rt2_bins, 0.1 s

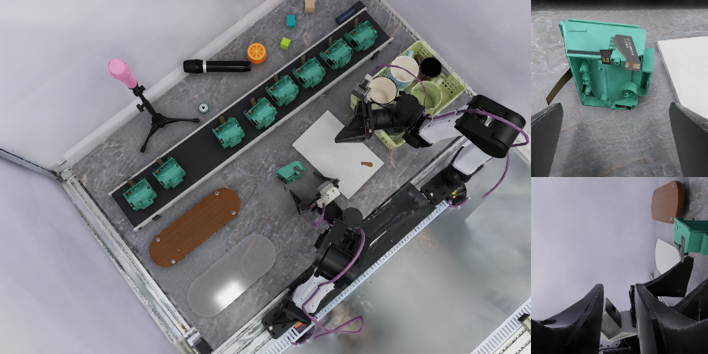R 293 -79 166, 55 84 -3, -1 -3 -100, 26. L 259 61 51, 100 -2 -9, -2 -100 0, 82. Camera 138 300 1402, 15 -12 -98, -62 -78 0

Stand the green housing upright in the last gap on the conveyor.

0 128 128 128 128 128 128 177 132 128 127 128 128 128 3
